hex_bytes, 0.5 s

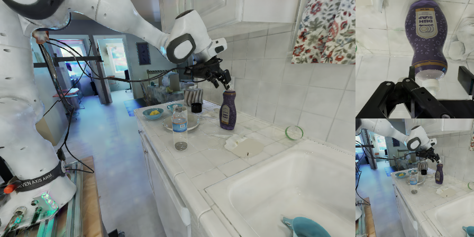R 203 143 701, 51 81 30, -51 0 86, 62. Camera 376, -3 38 92, 100 7 0

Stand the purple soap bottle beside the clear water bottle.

8018008038008008004B1
